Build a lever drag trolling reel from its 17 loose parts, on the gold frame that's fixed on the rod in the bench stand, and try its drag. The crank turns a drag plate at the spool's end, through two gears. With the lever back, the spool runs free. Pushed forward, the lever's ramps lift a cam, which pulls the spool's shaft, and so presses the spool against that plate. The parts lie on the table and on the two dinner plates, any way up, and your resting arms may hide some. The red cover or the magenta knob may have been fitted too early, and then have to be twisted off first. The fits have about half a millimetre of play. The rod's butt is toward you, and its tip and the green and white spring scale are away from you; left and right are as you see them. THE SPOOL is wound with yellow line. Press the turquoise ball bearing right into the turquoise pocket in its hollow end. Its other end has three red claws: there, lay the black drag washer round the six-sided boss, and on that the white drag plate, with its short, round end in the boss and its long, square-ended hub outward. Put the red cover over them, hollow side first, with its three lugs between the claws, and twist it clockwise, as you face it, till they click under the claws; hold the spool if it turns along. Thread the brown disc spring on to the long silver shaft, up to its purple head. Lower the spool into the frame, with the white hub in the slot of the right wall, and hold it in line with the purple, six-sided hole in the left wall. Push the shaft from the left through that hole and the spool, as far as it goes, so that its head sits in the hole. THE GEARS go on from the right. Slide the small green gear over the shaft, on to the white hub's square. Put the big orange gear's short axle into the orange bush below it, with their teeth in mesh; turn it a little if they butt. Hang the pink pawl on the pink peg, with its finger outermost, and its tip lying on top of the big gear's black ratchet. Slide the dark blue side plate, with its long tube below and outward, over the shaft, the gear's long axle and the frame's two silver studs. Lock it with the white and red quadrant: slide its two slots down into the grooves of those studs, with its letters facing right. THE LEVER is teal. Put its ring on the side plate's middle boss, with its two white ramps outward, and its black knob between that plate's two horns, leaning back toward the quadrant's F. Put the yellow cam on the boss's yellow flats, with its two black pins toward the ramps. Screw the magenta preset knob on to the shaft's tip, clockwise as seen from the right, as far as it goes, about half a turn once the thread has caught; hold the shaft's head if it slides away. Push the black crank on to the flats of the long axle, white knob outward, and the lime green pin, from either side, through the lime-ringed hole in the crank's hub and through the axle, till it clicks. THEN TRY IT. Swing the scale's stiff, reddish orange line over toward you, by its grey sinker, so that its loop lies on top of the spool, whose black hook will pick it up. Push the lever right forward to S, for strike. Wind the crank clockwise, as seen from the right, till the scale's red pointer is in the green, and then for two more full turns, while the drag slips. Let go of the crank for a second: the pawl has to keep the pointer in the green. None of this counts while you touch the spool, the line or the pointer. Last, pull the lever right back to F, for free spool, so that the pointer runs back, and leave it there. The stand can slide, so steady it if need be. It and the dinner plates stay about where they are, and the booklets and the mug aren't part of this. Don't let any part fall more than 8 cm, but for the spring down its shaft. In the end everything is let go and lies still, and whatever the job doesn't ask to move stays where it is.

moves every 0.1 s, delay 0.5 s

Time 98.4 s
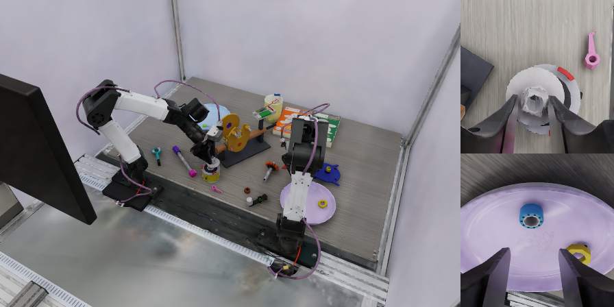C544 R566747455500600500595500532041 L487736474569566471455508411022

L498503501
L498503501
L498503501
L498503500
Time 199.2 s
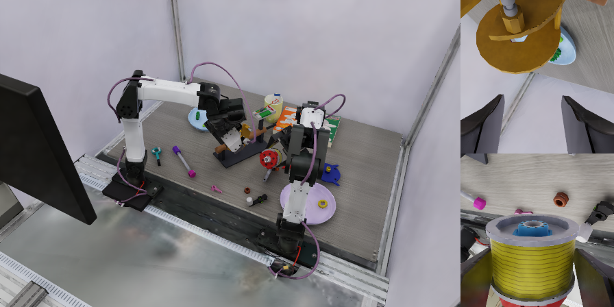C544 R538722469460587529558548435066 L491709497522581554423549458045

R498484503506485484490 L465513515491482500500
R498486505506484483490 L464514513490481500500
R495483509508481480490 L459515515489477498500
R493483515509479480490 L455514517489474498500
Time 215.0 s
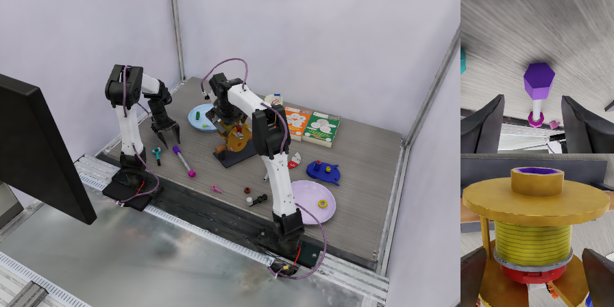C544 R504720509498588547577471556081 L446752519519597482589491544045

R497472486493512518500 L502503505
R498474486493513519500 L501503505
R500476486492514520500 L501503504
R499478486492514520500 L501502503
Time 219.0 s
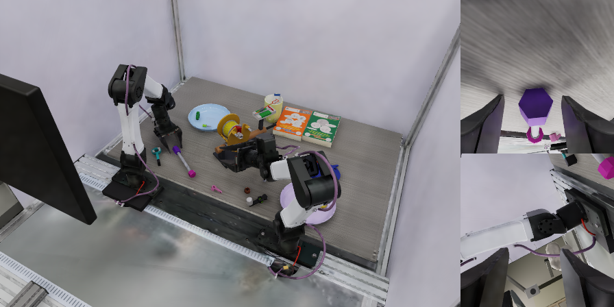C544 R492721473433533567498588453043 L447757519518597483589491544045

R500507503501504504500
R500506503501504503500
R500508502501503503500
R501508502500503502500
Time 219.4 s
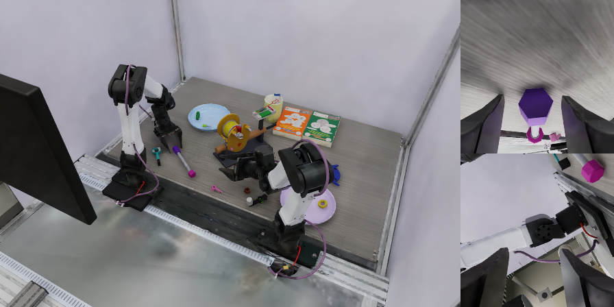C544 R491728471434532568490586450043 L447757519518597483589491544045

R501510502500503502500
R500508502500503502500
R500506503
R500504503
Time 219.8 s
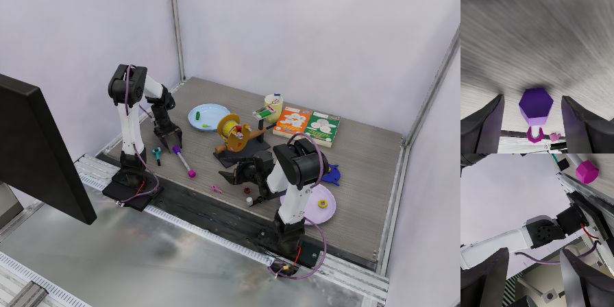C544 R491729471434530569486585450043 L447757519518597483589491544045

R501501504
R500502504
R500504503
R501505503
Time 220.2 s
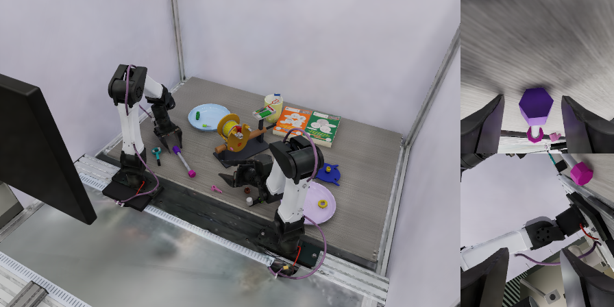C544 R491732470435530570484584448043 L447757519518597483589491544045

R501504503
R501502502
hold
hold
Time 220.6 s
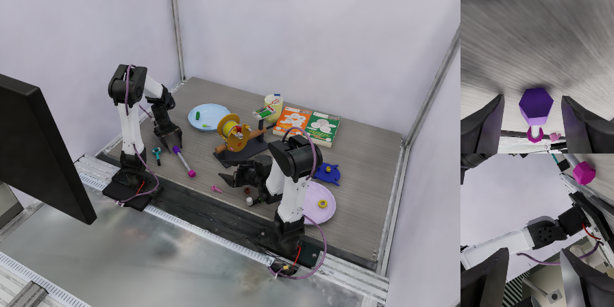C544 R491731471435529570482584449043 L447757519518597483589491544045

L500500500500500500460
L500500500500500500460
L500500500500500500469
L500500500500500500475
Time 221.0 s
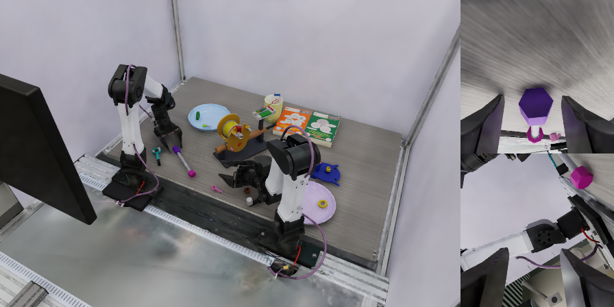C544 R492732471436529571482584450043 L447757519518597483589491544045

L500500500500500500475
L500500500500500500475
hold
hold
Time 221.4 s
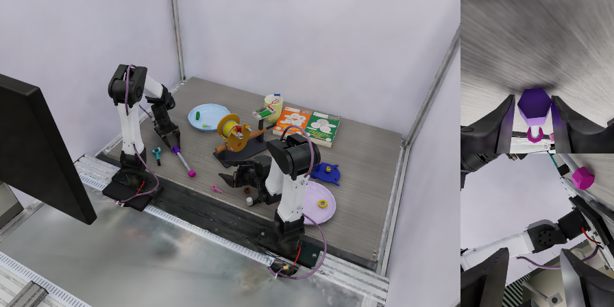C544 R492732471436529571482585450043 L447757519518597483589491544027

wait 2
L503489493498497497490
L505477486496494494490
L509472482495491490490
L513470480495489487490
L518477480494487486490
L519487477491486486490
L522495477489487487490
L522498480490489488490
L520499486493491489490
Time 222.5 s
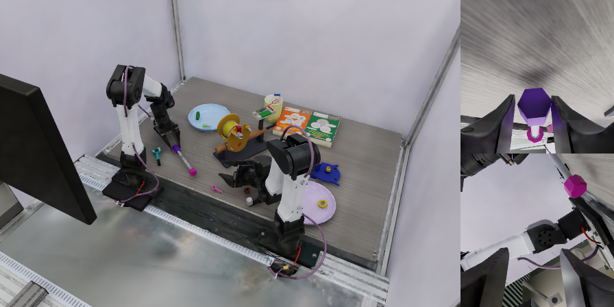C544 R492732471436529571482585450043 L449751518523596484587487547027

L519500491495493490490
L518501492496494491490
L517502493497495492490
L516503492496495492490
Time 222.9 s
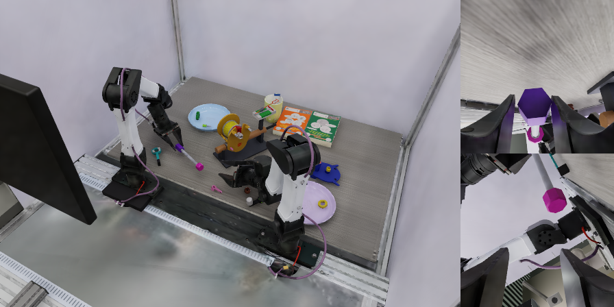C544 R492732471436529571482585450043 L452749513533592479580484558027

L514504492496495493490
L514504492495495493490
L512504492496496494490
L509503492496497494490
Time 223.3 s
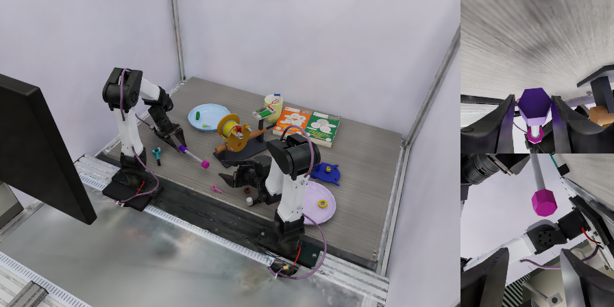C544 R492732471436529571482585450043 L456749512539590478576482562027

L507502493497498495490
L505501493497498495490
L505501493497498496490
L504501492496499496490
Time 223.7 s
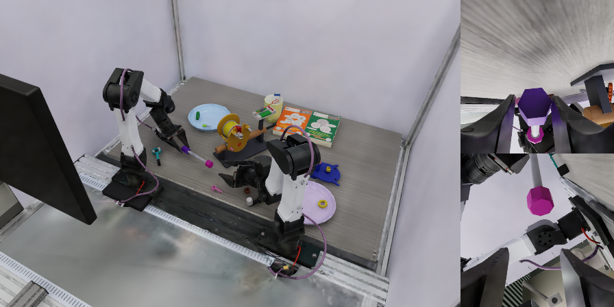C544 R492732471436529571482584449043 L459750511541588478574481565027

L503501493497499496490
L503500496498500497490
L502500498
hold
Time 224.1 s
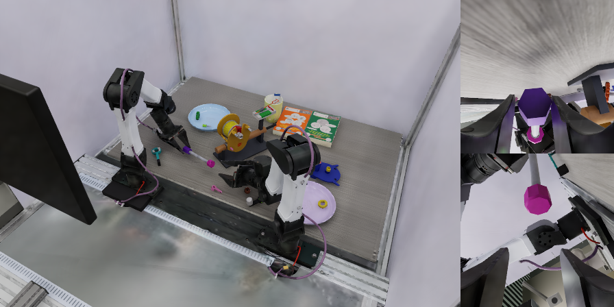C544 R492732471436529571482584449043 L460750511543588479573480565027

hold
hold
hold
R496501504504499496500
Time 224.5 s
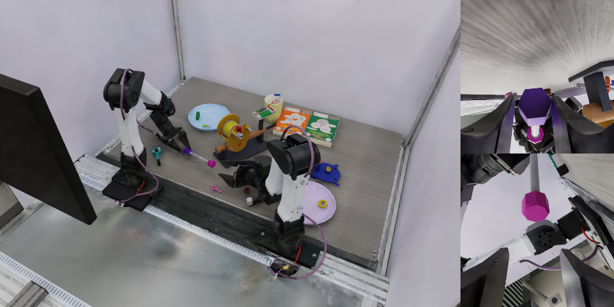C544 R492732471436529571482584449043 L460750509546586476572480567027

R493502508507498493500
R490503511510497491500
R488502514512497489500
R488501514513497489500
R488498514514497489500
R488499515514497489500
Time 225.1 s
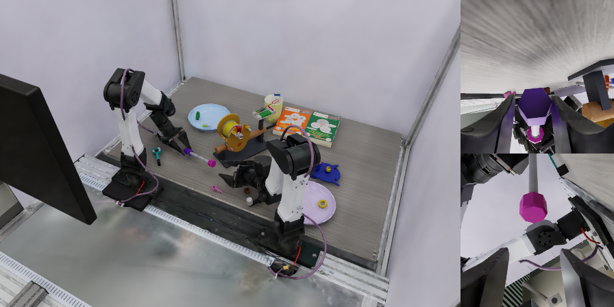C544 R491733471436530571483585449043 L461750509546585476572480567027

R488499515514497489500
R488500514513497490500
R489499512512497491500
R490499511511498492500
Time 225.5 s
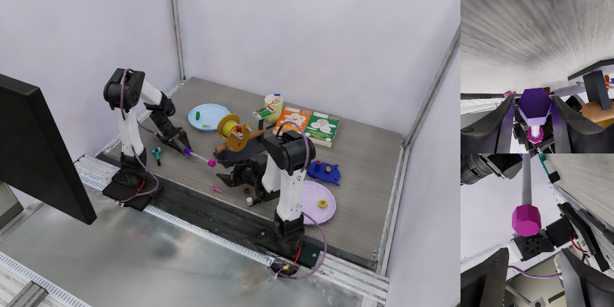C544 R488735475436531571493589455043 L461750509546585476572480567027

R491497511510498493500
R491497511510498493500
R492497511509498494500
R493499508508499494500
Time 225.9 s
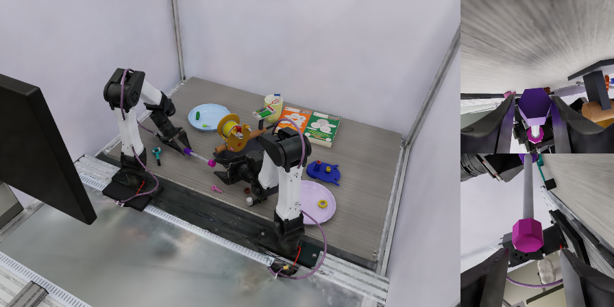C544 R485736478436530571502593462043 L461750509546585476572480567027

R495500505506499495500
R496499503505500496500
R497498504504500497500
R497498504504500498500
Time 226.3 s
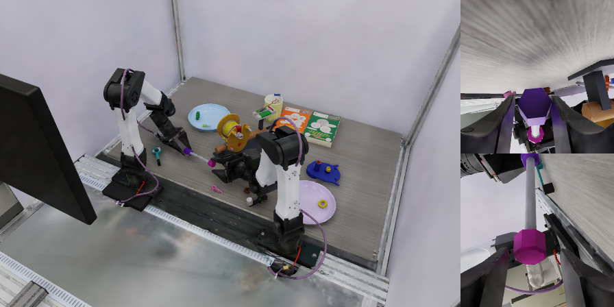C544 R483736480436528571507595468043 L461750509546585476572480567027

R497498504504500498500
R498498503503500498500
R499497502
R500497502
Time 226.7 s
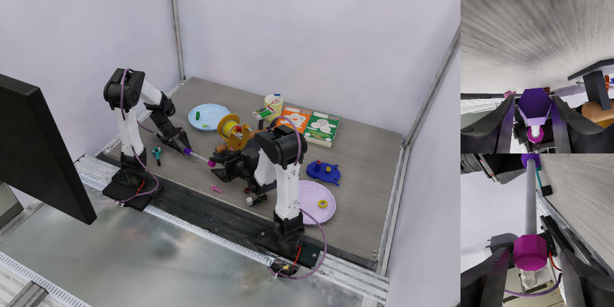C544 R482736481436529571509595470043 L461750509546585476572480567027

R500498501
R500498500
hold
hold
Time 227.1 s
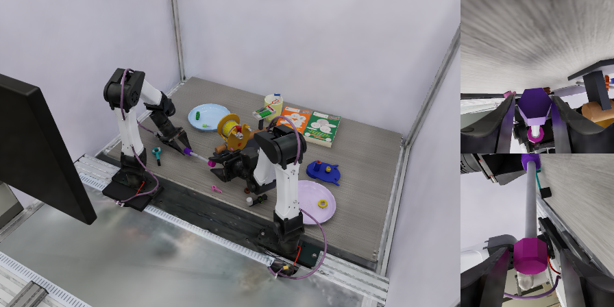C544 R482736482436528572511595472043 L461750509546585476572480567027

hold
hold
R500498500
R500498500
R500497500
R500498500
R500498500
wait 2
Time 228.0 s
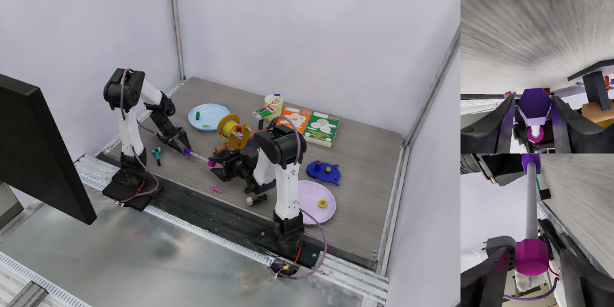C544 R482736482437528572512595473043 L461750509546586476572480567027

hold
R500499500500500501460
R500500500500500501460
R500500500500500501470
R500499500500500501476
R500499500500500501476
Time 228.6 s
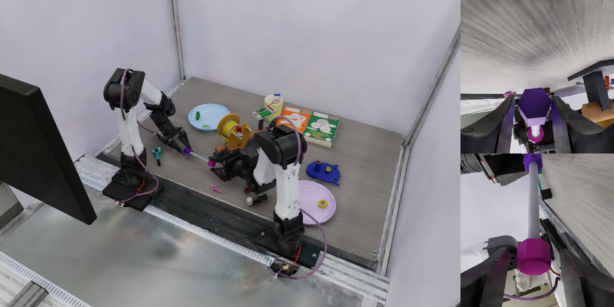C544 R482736482437528572512596473043 L461750509546586476572480567027

R500499500500500501476
hold
hold
hold
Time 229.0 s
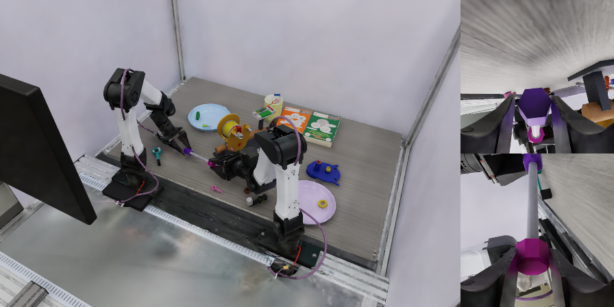C544 R482736482437528572511596473026 L461750509546586476572480567027

hold
R500501500504499496490
R500502500507497492490
R501502499509496489490 L500500500499500501490
R501503499511495486490
R501503500514494482490
R501503500516493479490 L500500500499500502490
R501503500517492477490 L499500500498501503490
R500503500518491476490 L499500500498501503490
R500503500518491475490 L499501499498501503490
R500504500518491475490 L498502499498500503490
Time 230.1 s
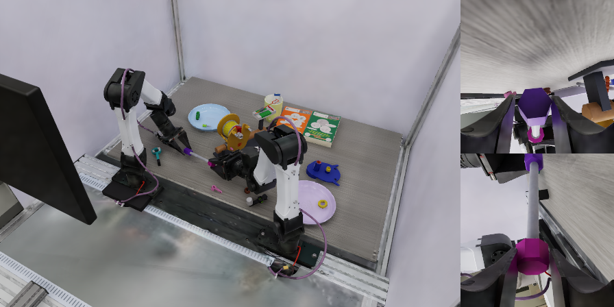C544 R482735482436527572520596482026 L461750509545586475572481567027

R500504499519491475490 L498502498498501504490
R500503499519491475490 L498502498497501504490
R500503499519491475490 L498502499498501504490
R500501500520492475490 L498501499498500503490
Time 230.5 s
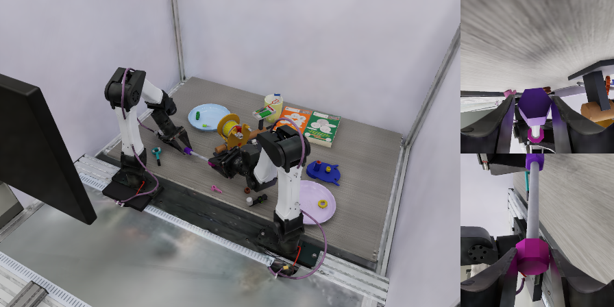C544 R482735482436526572537593499026 L461750509544586474573482566027

R500501501520492476490 L499501500498500503490
R501501502520493476490 L499501500499500503490
R501500502520493476490 L500501501499500503490
R501499502520493476490 L499500501499500502490
